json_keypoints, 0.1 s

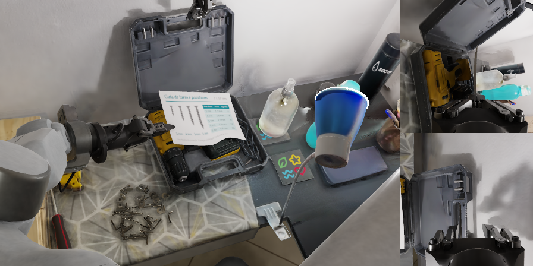R 637 -282 280, 48 -16 -86, 81 -29 51, 46. L 487 -130 124, -17 -93 -34, -31 -27 91, 1. Camera 84 256 901, 37 -45 -81, -65 -75 11
{"right": {"points": [579.4, -262.6, 383.3, 610.5, -272.4, 263.1, 664.3, -291.3, 296.9]}, "left": {"points": [507.6, -18.8, 164.9, 483.5, -132.8, 134.2, 490.1, -127.0, 114.8]}}

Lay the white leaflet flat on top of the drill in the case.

{"right": {"points": [579.7, -261.7, 383.7, 611.2, -271.6, 263.8, 664.4, -290.0, 297.2]}, "left": {"points": [507.7, -18.0, 164.4, 483.8, -131.8, 133.2, 490.0, -126.4, 115.0]}}
